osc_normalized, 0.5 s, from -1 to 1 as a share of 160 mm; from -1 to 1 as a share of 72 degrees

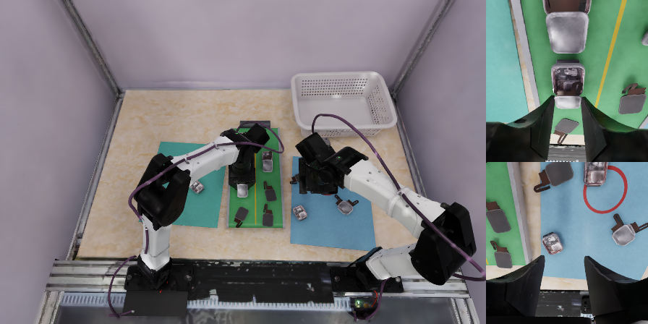R 237 -158 120, 38 1 -92, 0 -100 -1, 54. L 286 59 52, 19 1 -98, 2 -100 0, 33. Camera -157 25 954, 51 3 -86, 1 -100 -3

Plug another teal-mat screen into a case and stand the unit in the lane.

[-0.002, 0.002, -0.001, 0.000, 0.000, 0.000, -0.03, -0.004, -0.002, -0.002, -0.004, 0.001, 0.005, -0.25]
